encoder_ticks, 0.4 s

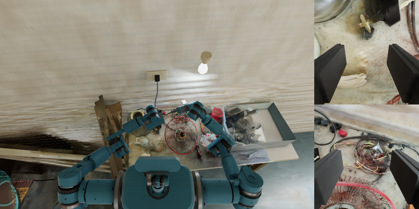R joints 154 -88 39 82 36 -92 -147, 626 -178 202, 48 23 -85, 39 -92 -2, 51. L joints -135 -109 149 -71 -30 101 -92, 507 18 109, 5 -12 -99, 42 -90 12, 42. Camera -155 -5 1405, 56 1 -83, 0 -100 -1
3796,1049,2495,2984,2456,998,374,51,515,803,3742,1245,1702,3197,1006,42

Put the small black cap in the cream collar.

3795,1048,2498,2983,2454,997,372,51,534,804,3751,1269,1714,3165,1020,42
